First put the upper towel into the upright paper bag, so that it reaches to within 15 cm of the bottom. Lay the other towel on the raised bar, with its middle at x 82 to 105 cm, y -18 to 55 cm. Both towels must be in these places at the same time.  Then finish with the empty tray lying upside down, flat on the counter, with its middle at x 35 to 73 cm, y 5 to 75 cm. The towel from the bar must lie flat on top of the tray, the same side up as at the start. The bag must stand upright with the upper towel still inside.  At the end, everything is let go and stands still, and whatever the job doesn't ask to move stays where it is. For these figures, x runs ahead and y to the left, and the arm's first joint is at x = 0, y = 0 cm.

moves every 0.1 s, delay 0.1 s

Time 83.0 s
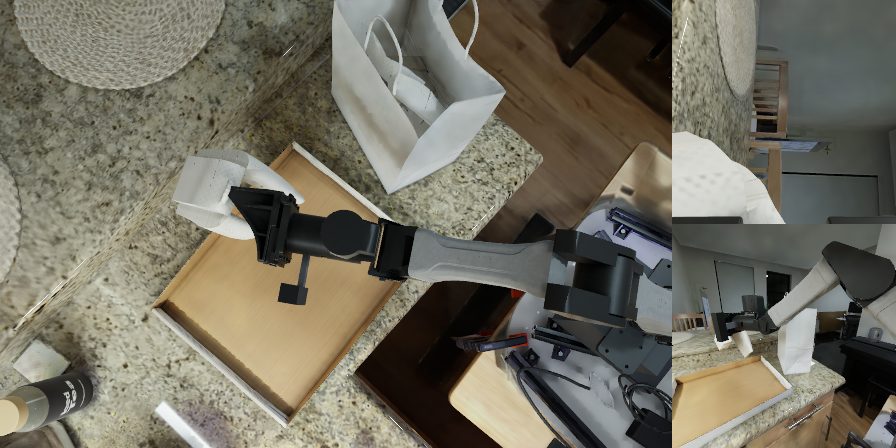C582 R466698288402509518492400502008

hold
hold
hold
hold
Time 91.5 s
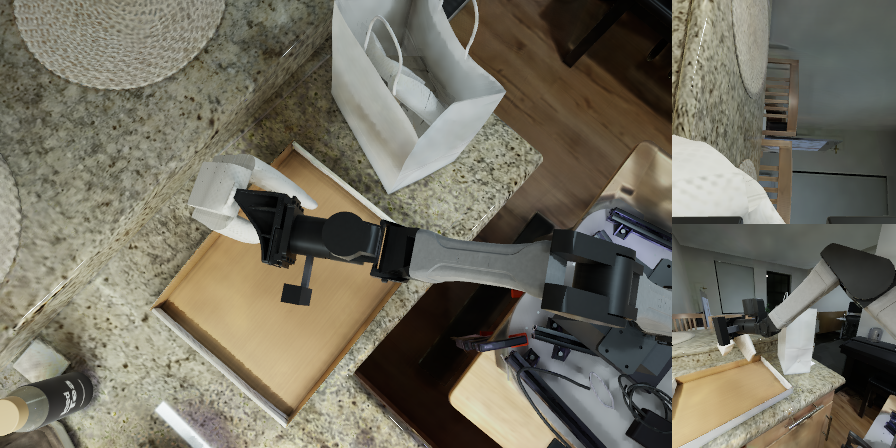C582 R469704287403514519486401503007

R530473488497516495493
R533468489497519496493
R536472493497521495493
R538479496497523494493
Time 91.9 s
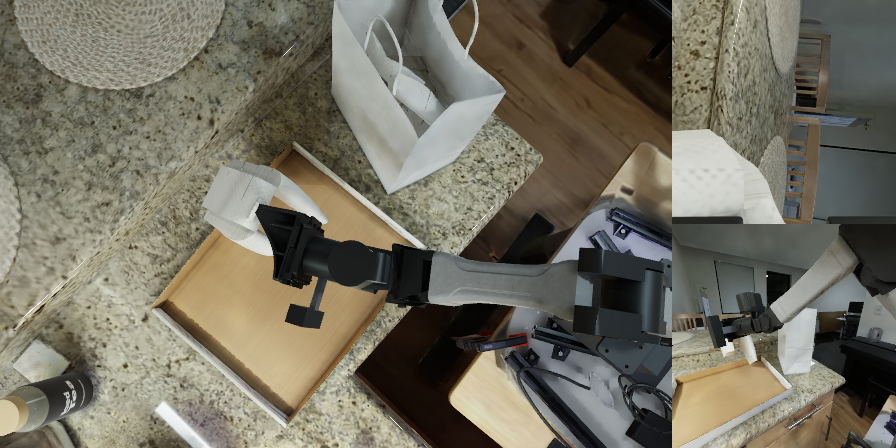C582 R478703281409527532475404509007

R539486496496523493493
R540488495496523494493
R540487494496522495493
R540486492495522496493
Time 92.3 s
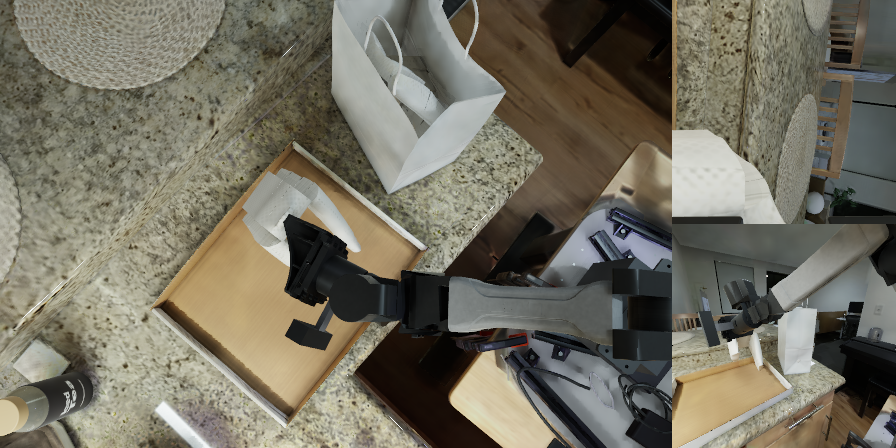C582 R488705279421539546464408517007

R541486490495521497493
R539485488494521499493
R538484487494520501493
R536483485494519502493
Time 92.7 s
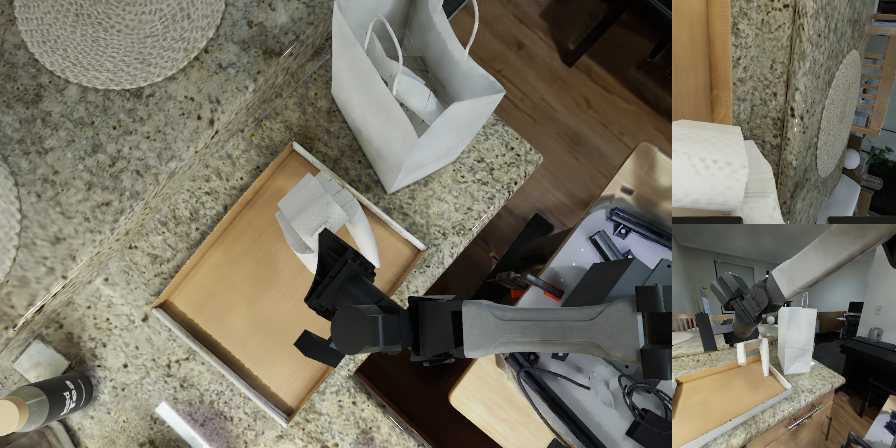C582 R504709274439554559455416530007

R534481484493518504493
R531480483493518505493
R523480486493516507493
R514482489494514509493
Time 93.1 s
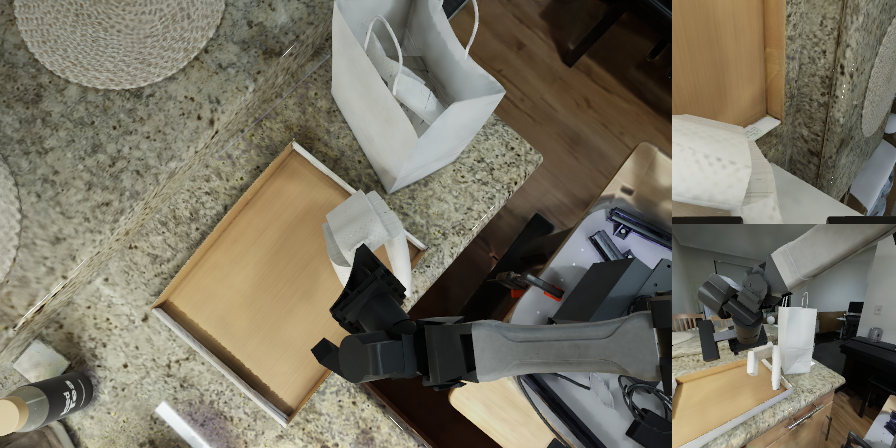C582 R516713269454562563452422540007

R502487496494510509493
R494491501495507508493
R484494508496504506493
R479499512496502503493
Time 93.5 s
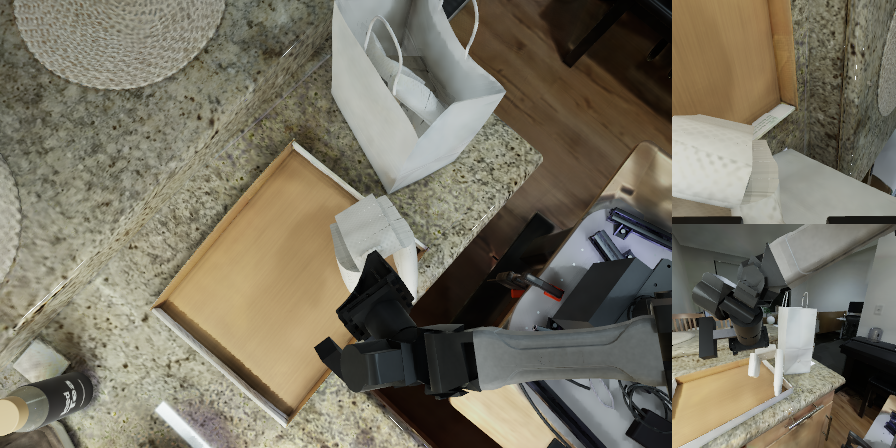C582 R519713267457563564459423549007

R475506519495501500493
R474511522495501497493
R473512522496499496493
R471511520496498497493
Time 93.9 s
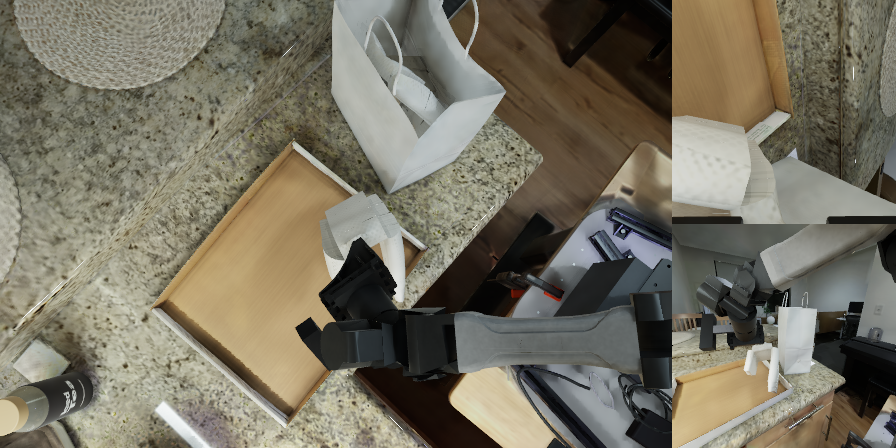C582 R512714273459566563461425553007

R472511519496497497493
R473513520496497497493
R474515520496498497493
R475517520496498496493
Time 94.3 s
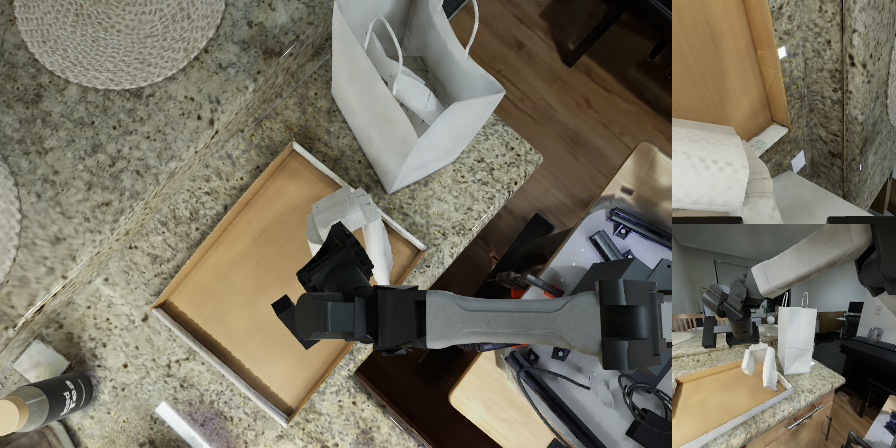C582 R504718280460569561460427556007

R476517518496498497493
R477516516496497498493
R483512510497497498493
R486511509498497498493
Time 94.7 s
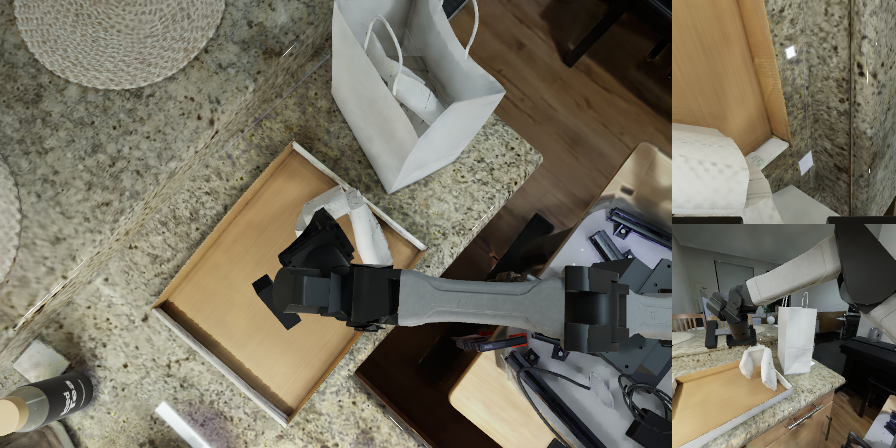C582 R498723285462571559458430558007

R487510509498498499493
R487511509
R490509508
R492508508
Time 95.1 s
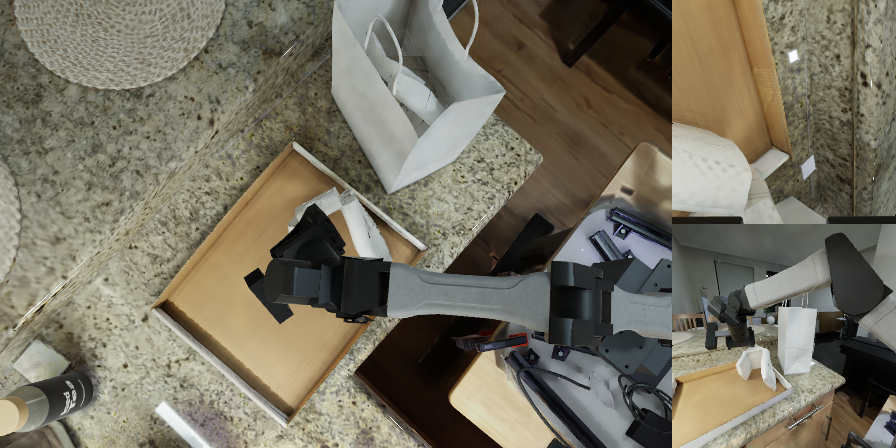C582 R495726287461572558458431558007

R492507507
R491507508
R491508508499499498493
R492509509
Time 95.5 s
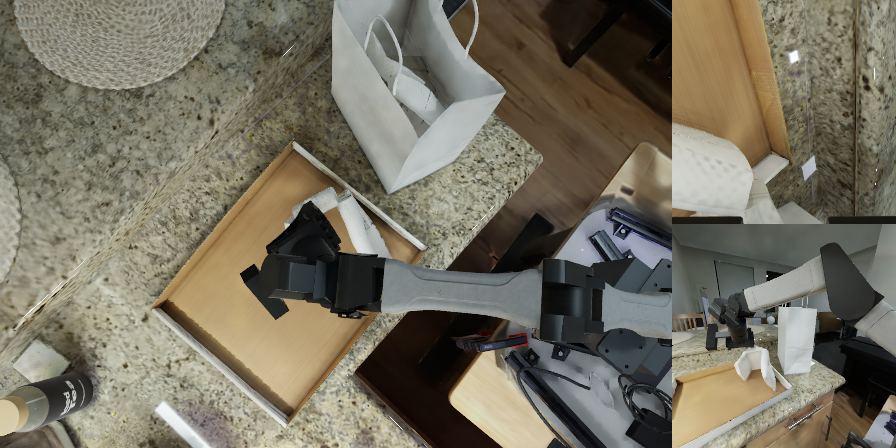C582 R494727288462572558458431558007

R493507507
R495506505
R496504504
R497504503
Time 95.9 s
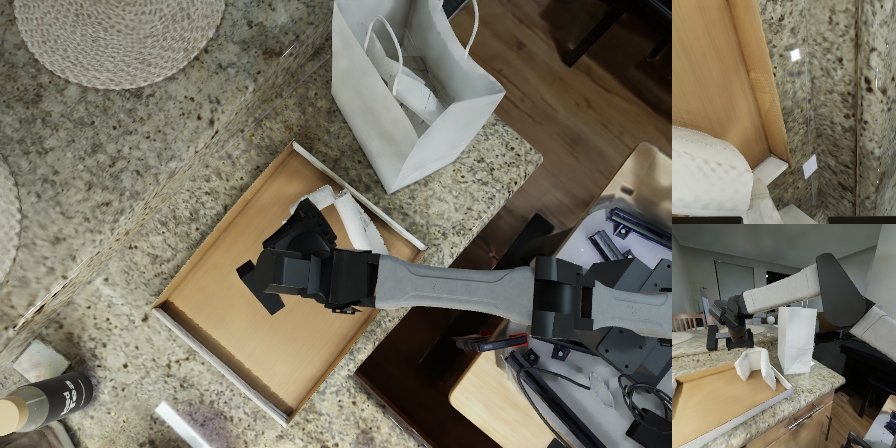C582 R492728290462572558457431559007

R497504503
R497505503
R498504503
R499503502
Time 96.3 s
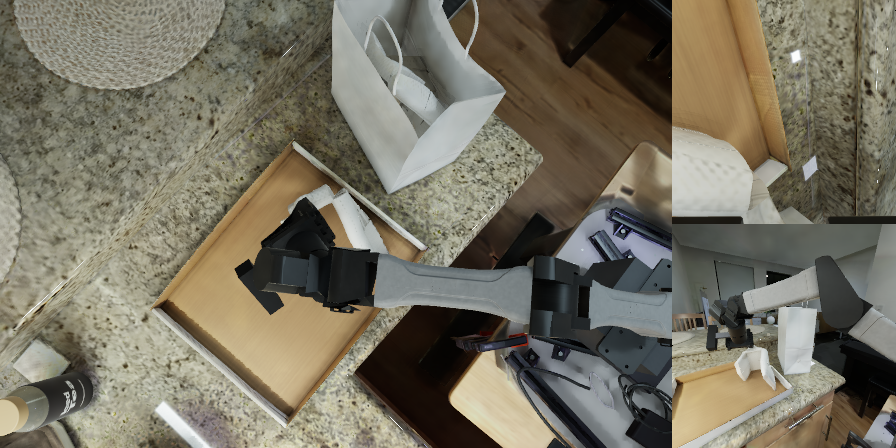C582 R492729290462573557457432559007

hold
hold
hold
hold
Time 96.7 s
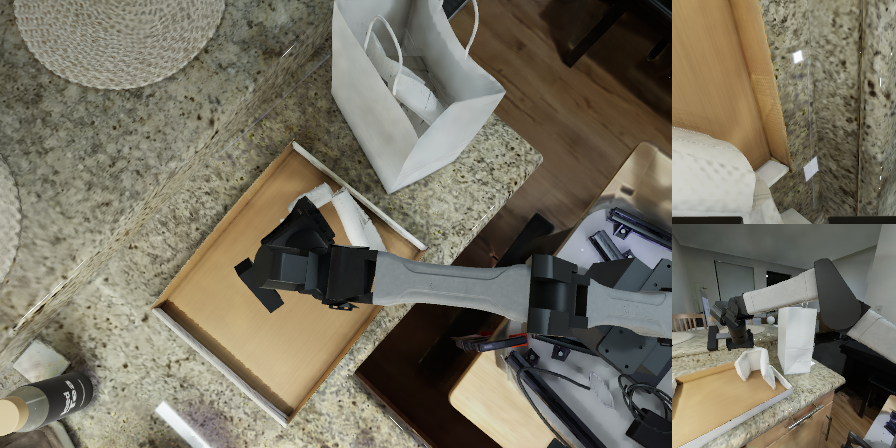C582 R492729290462573557456432559007

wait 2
R501503503498497499493
R501506506497495498493
R503508509496493496493
R505510510496492495493
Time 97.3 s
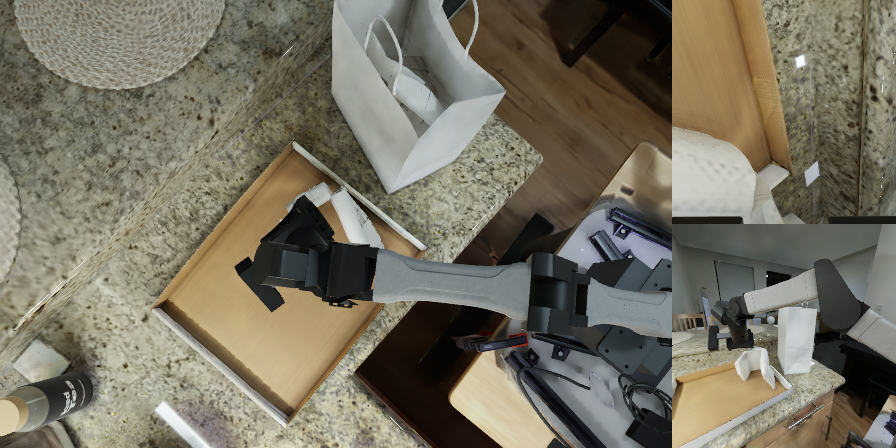C582 R491730292461575554453434559007

R505509508496492495493
R504507506496492496493
R503503503497492498493
R503503502497492498493
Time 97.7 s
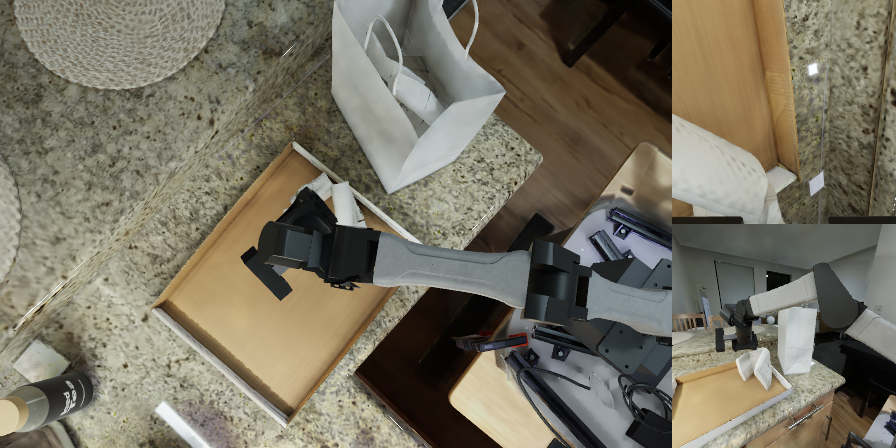C582 R492734295462578549447438558007

R504500502496492497493
R502495501496493499493
R502493499496495500493
R503492498497497500493
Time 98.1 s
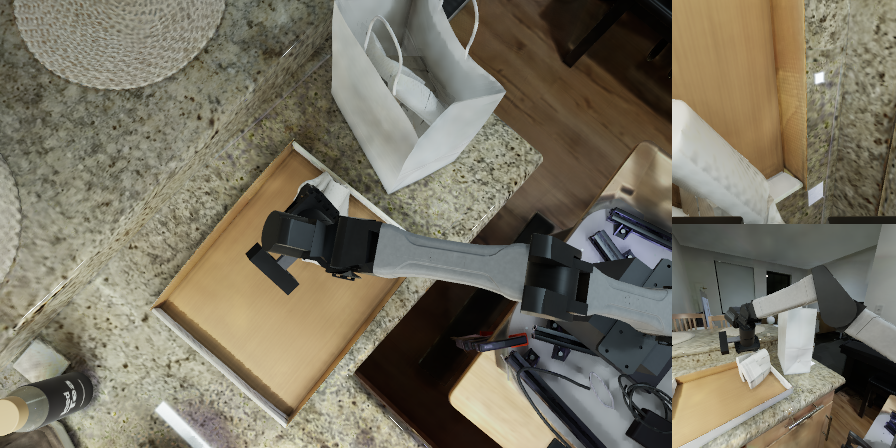C582 R492737297462581545442441556007

R503491497
R503490497
R503490497
R503490497
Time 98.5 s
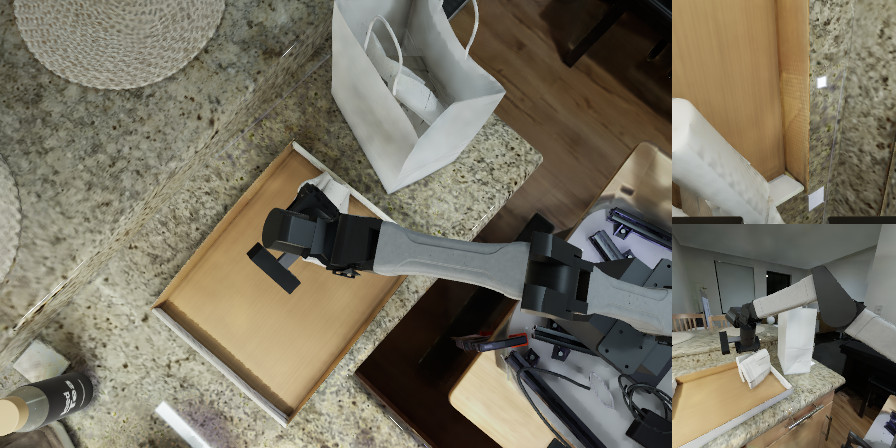C582 R492737297461581544440442555007

R503490498
R503492498
R502494500
R501496501
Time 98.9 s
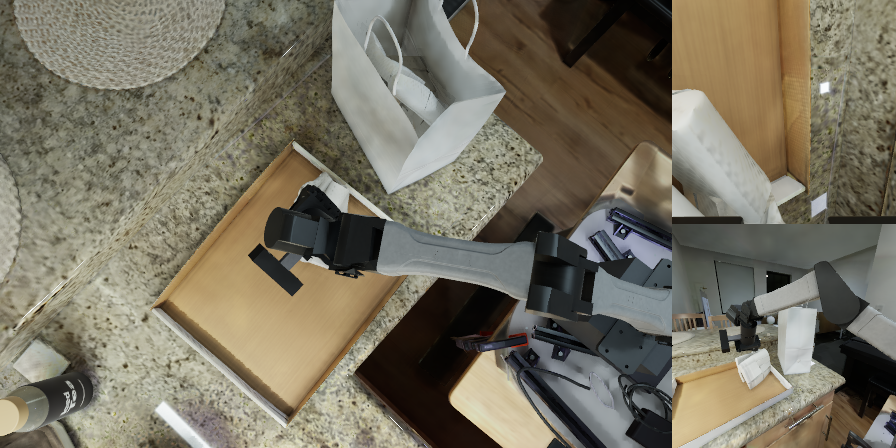C582 R493736296461582541440443556007

R500497501
R500497501
R500497501
R500497501
R500497501
R500498501
R501498501
R501499501
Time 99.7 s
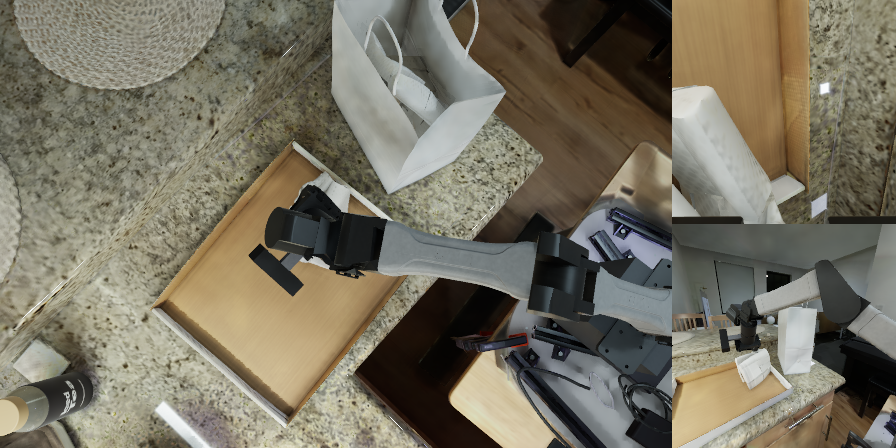C582 R493735296460582541440443556007

R500499501
hold
hold
hold
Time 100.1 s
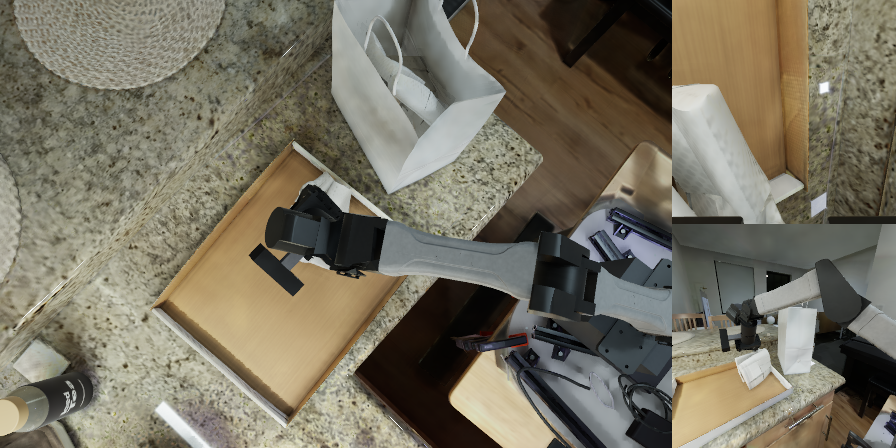C582 R493735296460582542440443556007

hold
hold
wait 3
R500495499
R500490497
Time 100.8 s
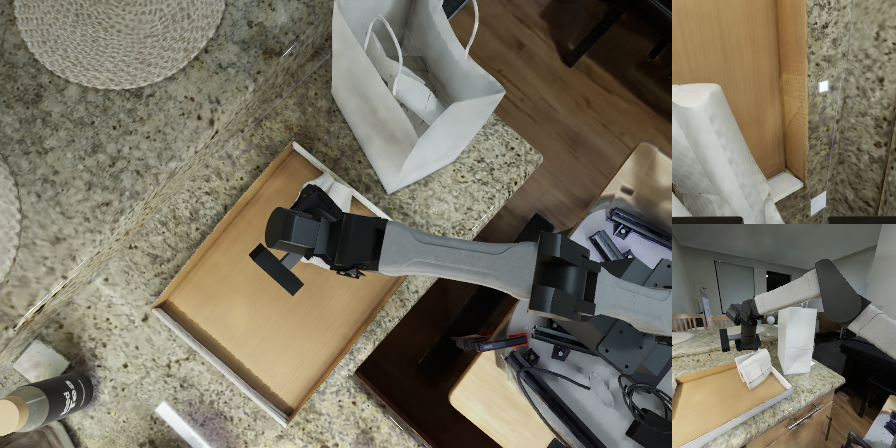C582 R493735296461582542440443556007

R500480493500501503493
R497469491501502507493
R496458488500503510493
R498456486500504511493
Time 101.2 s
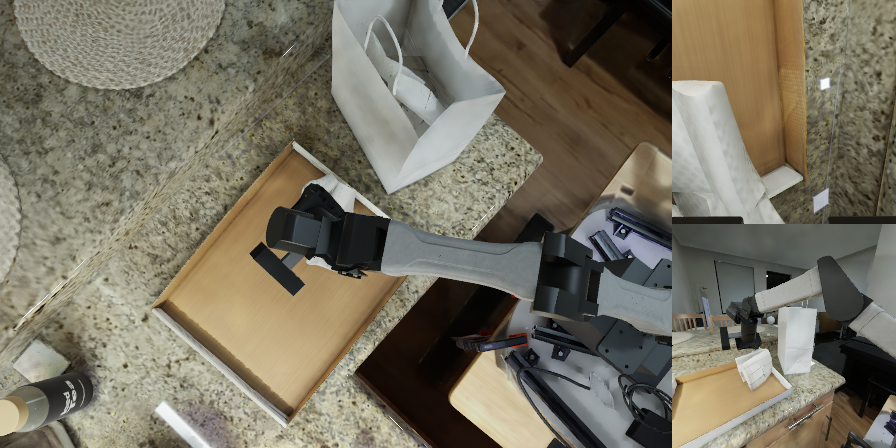C582 R494729296459581543443441558007

R497460483498506511493
R498467482497508512493
R496472484495511514493
R495470485493513516493
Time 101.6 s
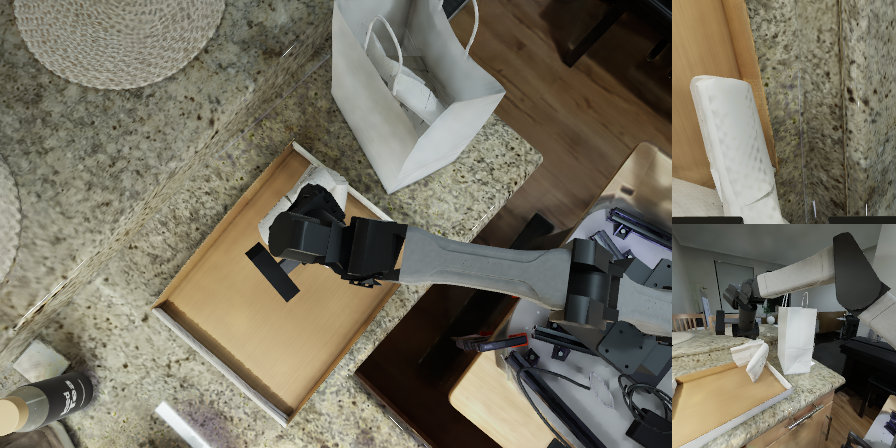C582 R493718292453576544455436563007

R493467487492514519493
R491462488492515521493
R489456490492515523493
R488452492492515525493
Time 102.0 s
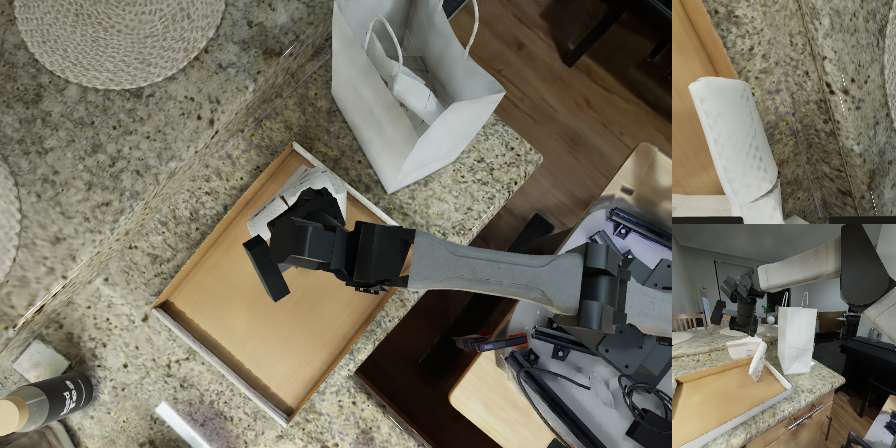C582 R493713290450573546475437573007

R488451496492514526493
R488452499492514526493
R490453503491513525493
R490456505491513524493
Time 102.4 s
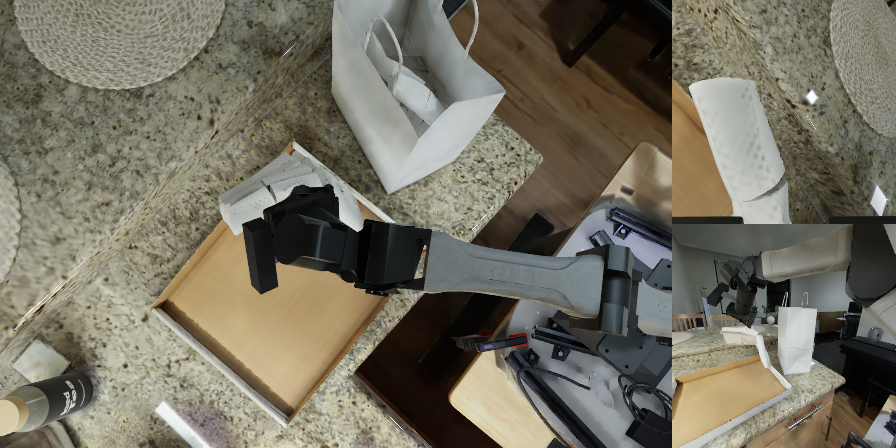C582 R490702290441564549500440580007

R491455508490513525493
R492454512490514525493
R493454515491514525493
R492453516492513526493
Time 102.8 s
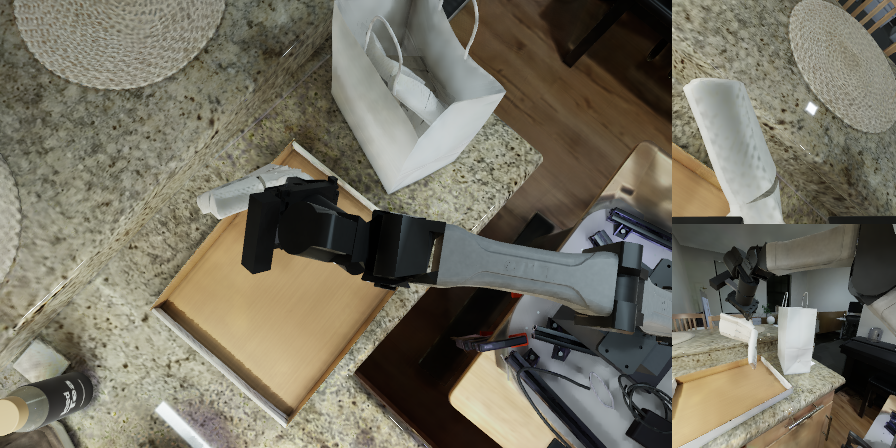C582 R488693293436557551523450584007

R491457518493513526493
R492460521493512525493
R491466526494511524493
R491468530495511524493
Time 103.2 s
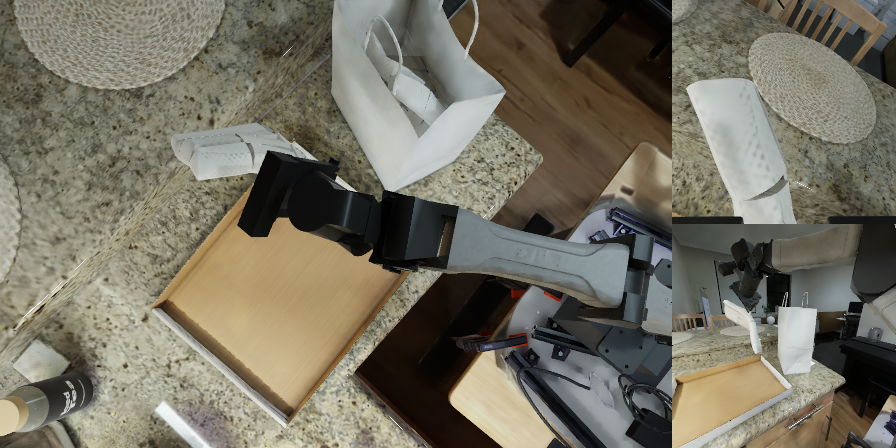C582 R485686299431546556542462583007

R490473533496510524493
R489480535497510522493
R490491536498509519493
R489502536498509516493
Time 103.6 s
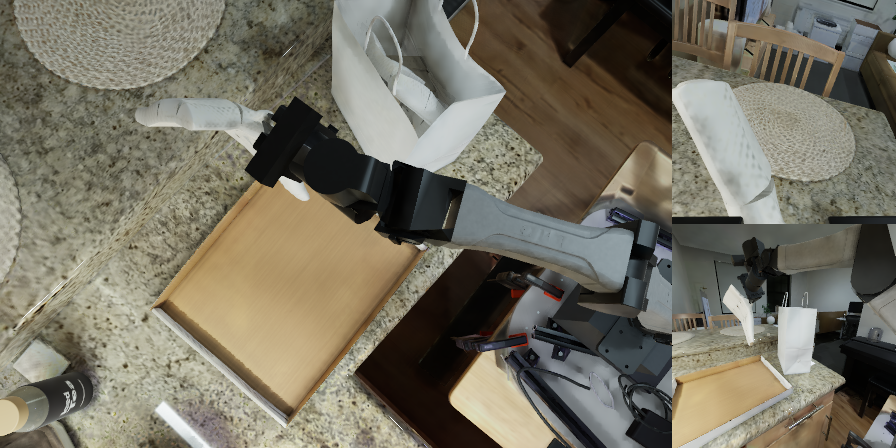C582 R482676310428528563559478578007

R487514536499508513493
R485527536499507509493
R485533534500506506493
R486529530501505505493
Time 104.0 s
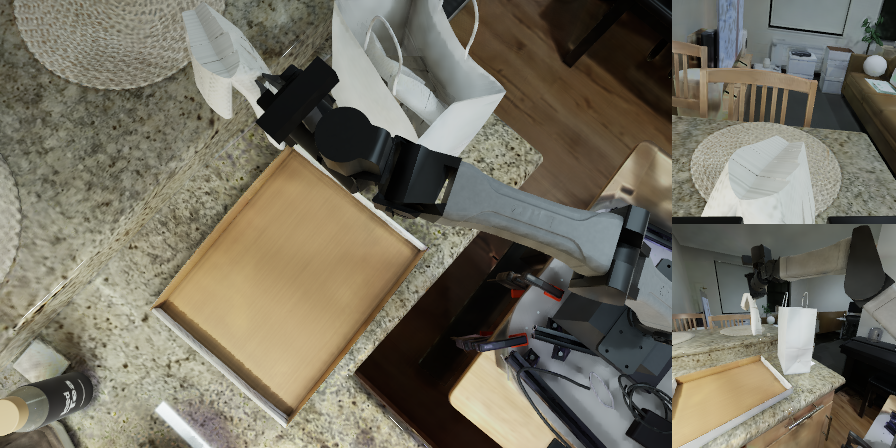C582 R480674323430515570569489571007

R489521524502504505493
R490514519502503505493
R491512516502503504493
R491513515502502503493
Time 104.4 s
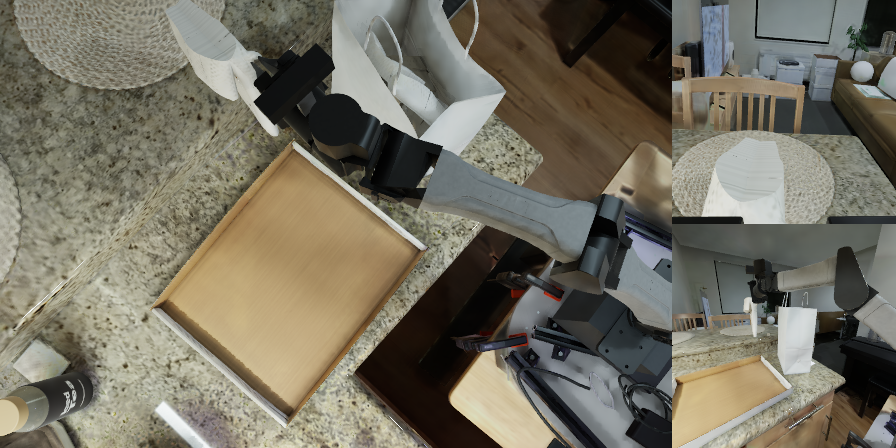C582 R478677329432510573572491568007

R492516514
R493518511501501500493
R493518511501502500493
R492516511502501501493
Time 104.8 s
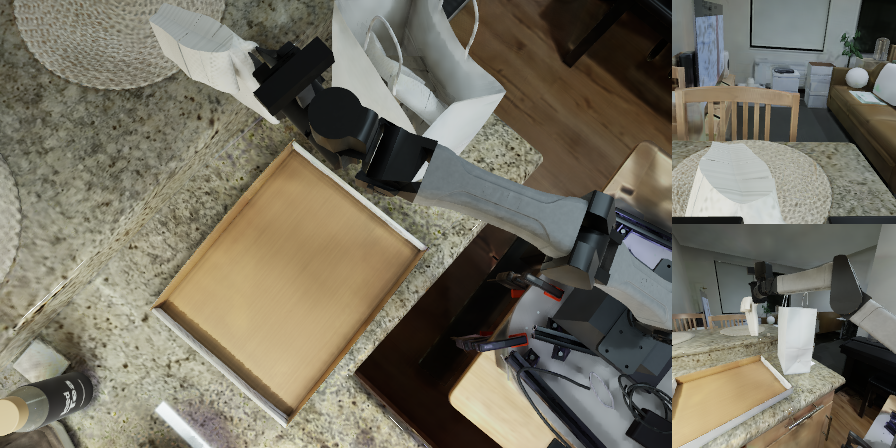C582 R477677332434507574574493567007

R492516512
R493517511502501500493
R494517509
R494516506
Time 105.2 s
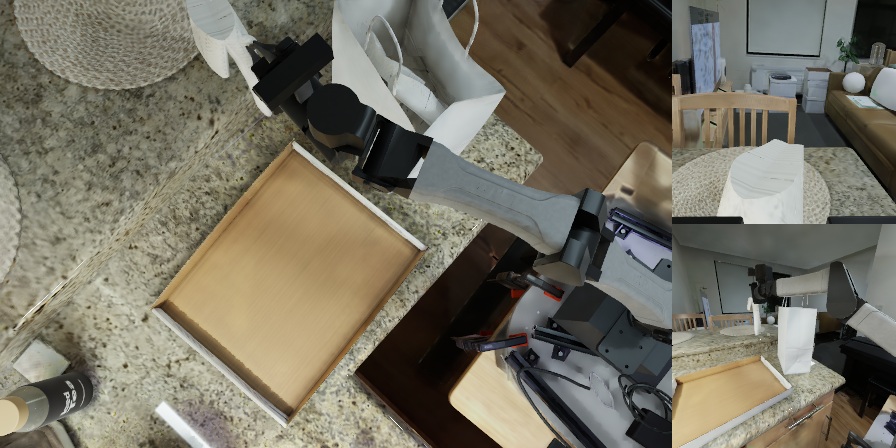C582 R477677334434504575575494566007

R494515504
R494514503
R495515504
R496516503
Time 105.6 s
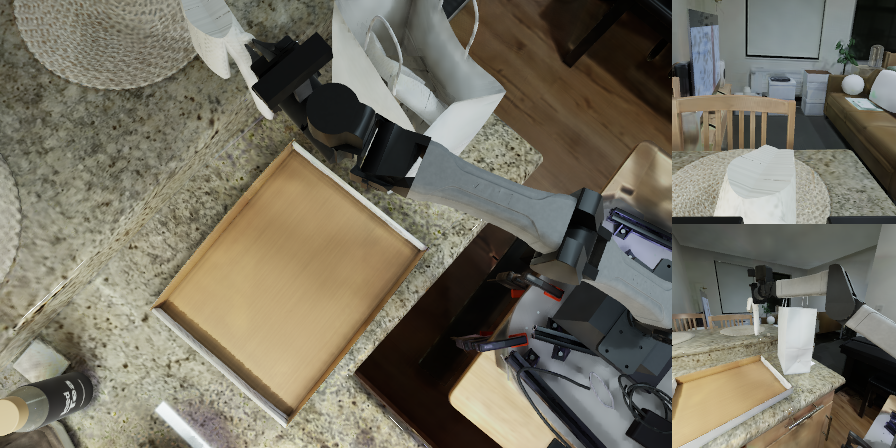C582 R476678335434503575575494566007

R497512502
R499504501
R500498500
R500496500
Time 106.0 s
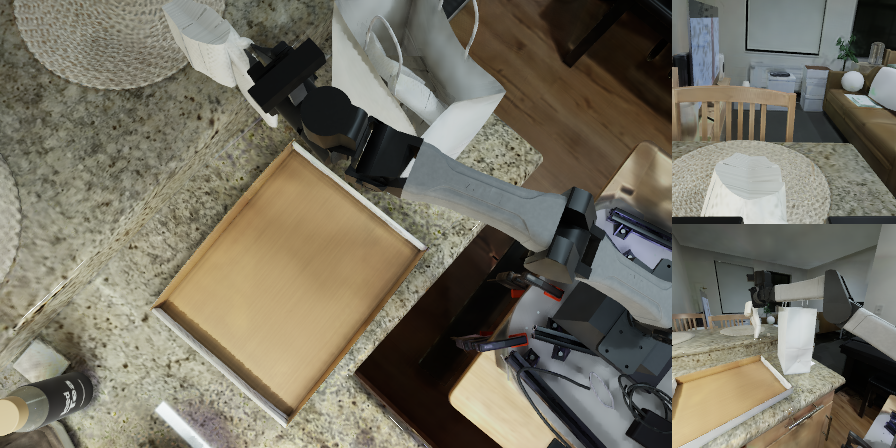C582 R475682335434505575575492566007

R500496500
R500497500
hold
R500502500
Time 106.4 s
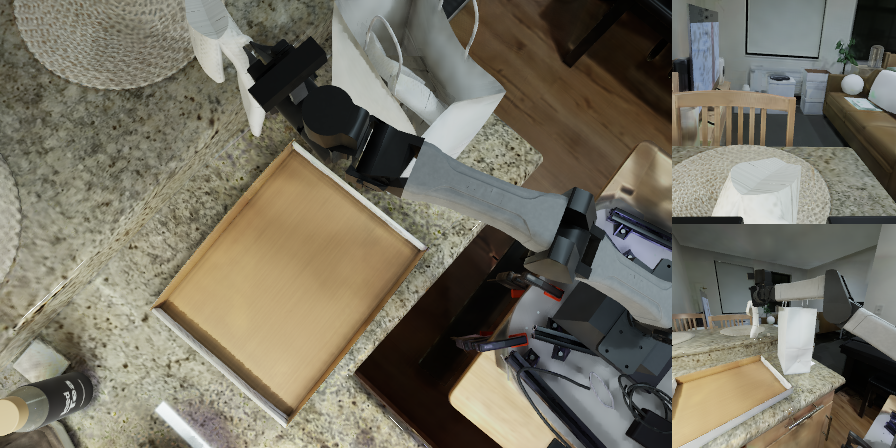C582 R475681335434504575575492566007

R500502500
R500502500
R500502500
R500502500
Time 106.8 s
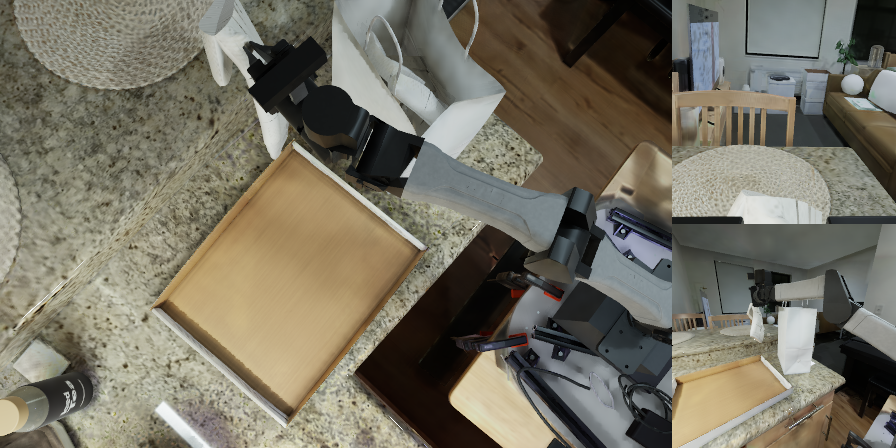C582 R475681335434504575575492566007

hold
hold
hold
hold
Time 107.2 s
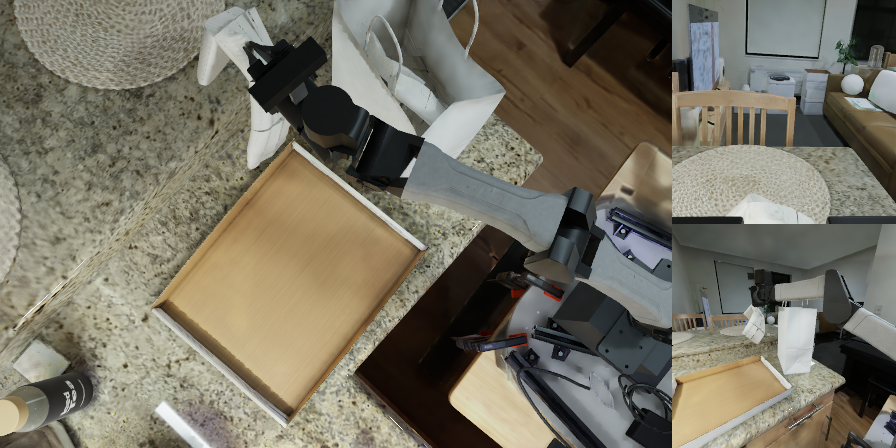C582 R475681335434504575575492566007

hold
hold
hold
hold
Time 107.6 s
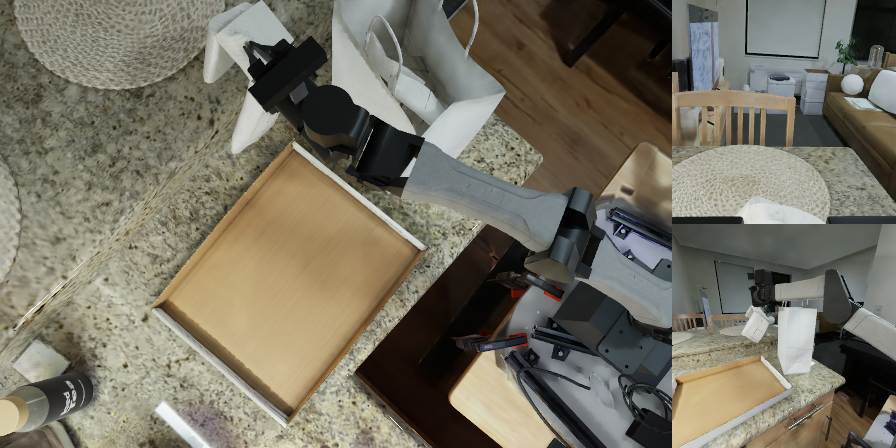C582 R475681335434504575575492566007

hold
hold
hold
hold
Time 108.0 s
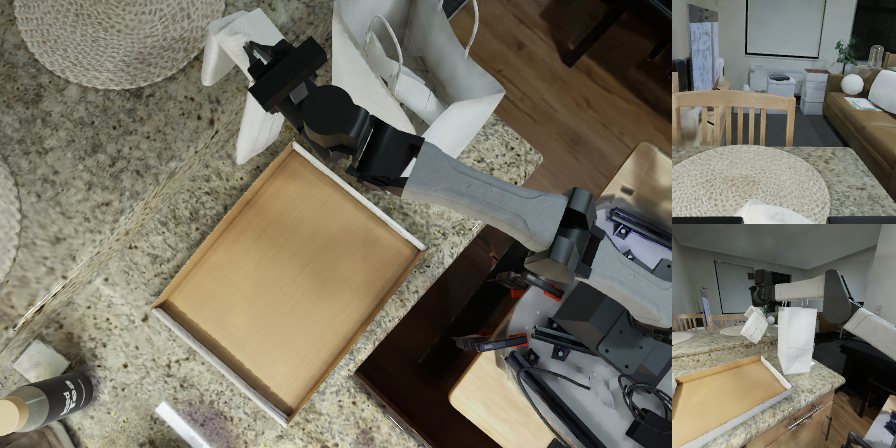C582 R475681335434504575575492566007

hold
hold
hold
hold
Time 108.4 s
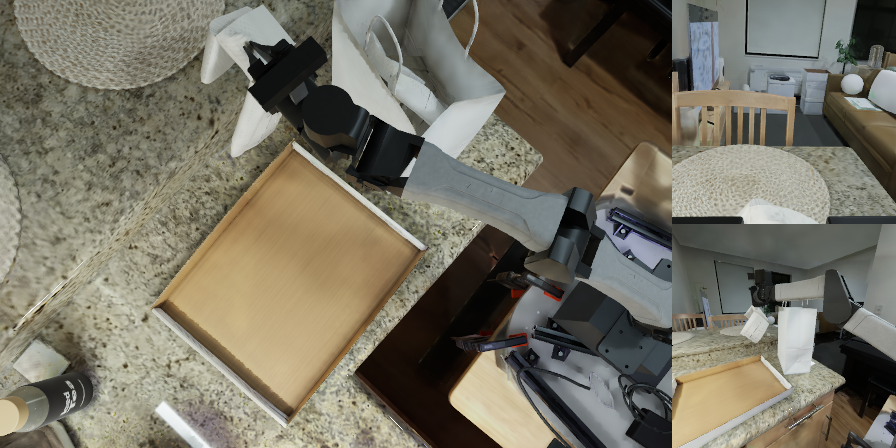C582 R475681335434504575575492566007

hold
hold
hold
hold
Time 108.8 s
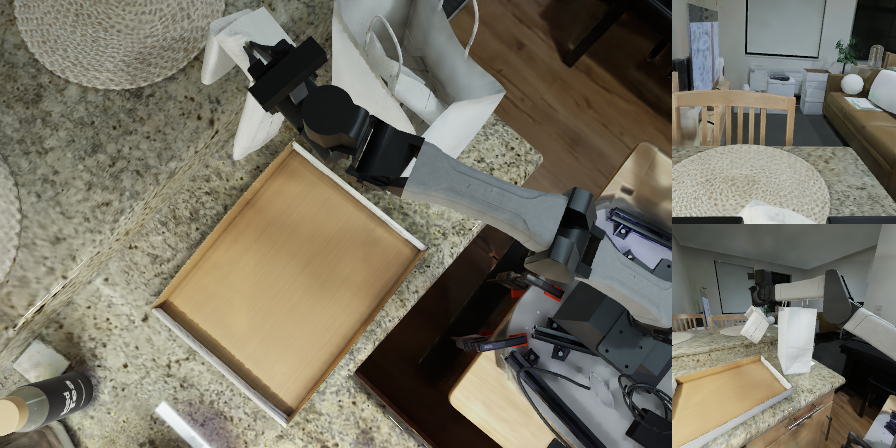C582 R475681335434504575575492566007

hold
hold
hold
hold
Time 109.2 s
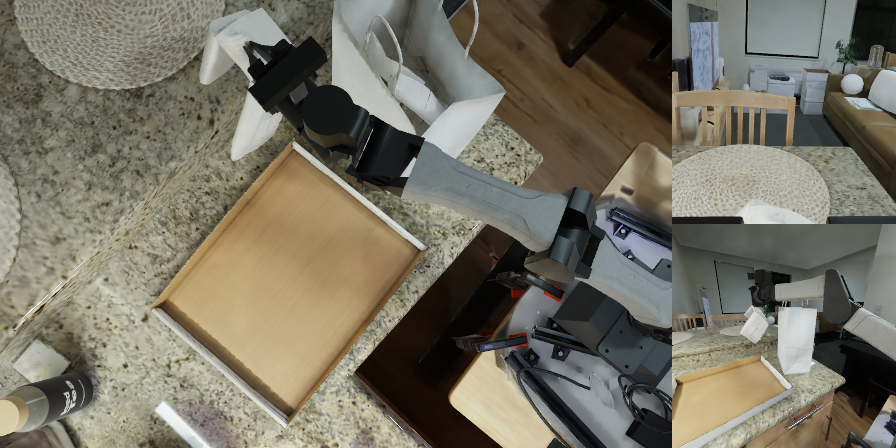C582 R475681335434504575575492566007

hold
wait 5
R503502492495498499493
R506503484490496498493
R510501471485494498493
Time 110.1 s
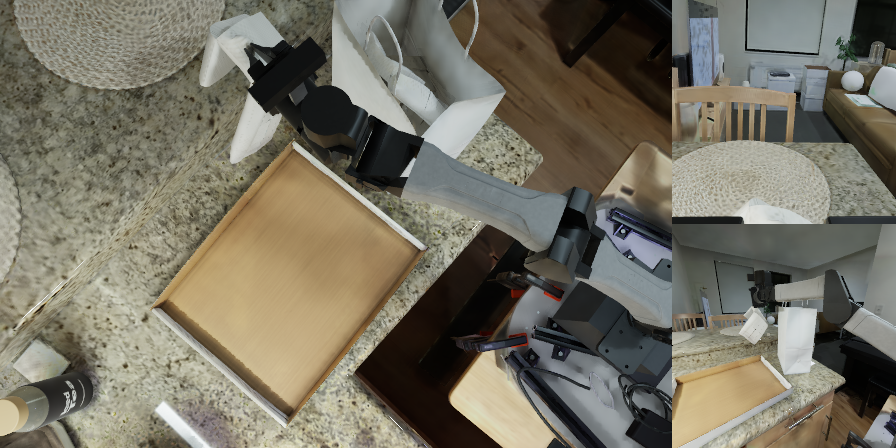C582 R476689335435512575575491566007

R513480459484493503493
R510456460488494509493
R509445456488494512493
R508452449486493510493
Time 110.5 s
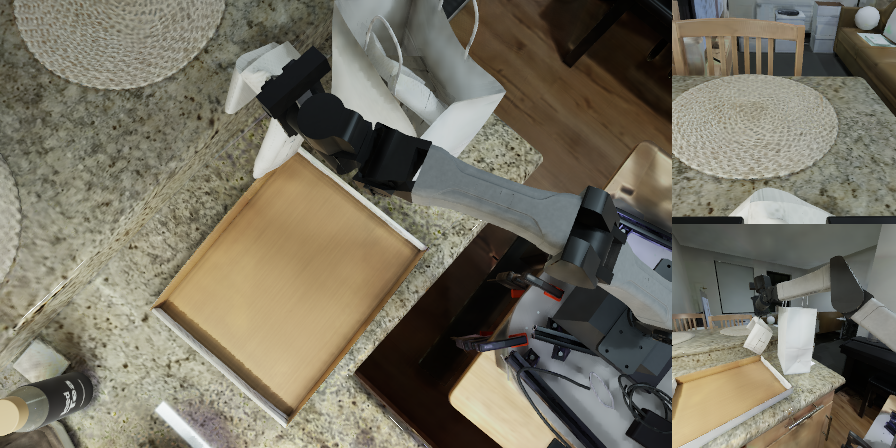C582 R481695329435528571573497568007

R507465451486493507493
R507474450485492506493
R509479450484492505493
R509479454485493505493
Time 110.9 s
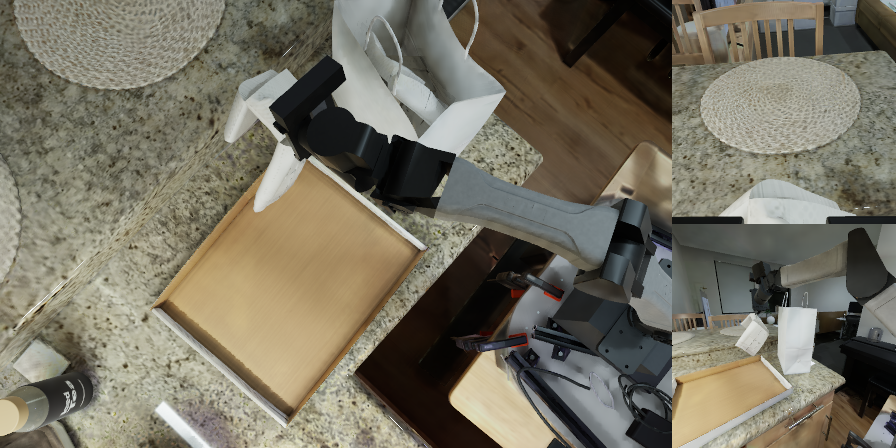C582 R485693316432539563570508571007

R508474452485494506493
R510472449483494506493
R509471453485494507493
R509471451485494507493
